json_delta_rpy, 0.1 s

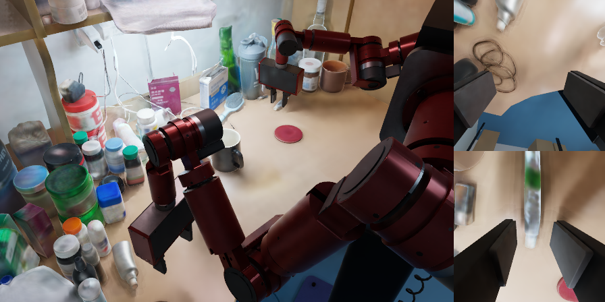R 484 -315 36, 0 -8 -100, -100 4 0, 34. L 377 435 141, 0 0 -100, 0 -100 0, 77. Camera 57 750 798, 39 -64 -66, -85 -52 0

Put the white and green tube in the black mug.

{"right": {"position": {"x": -0.1, "y": -0.2, "z": -4.9}, "grip": 0.40}}
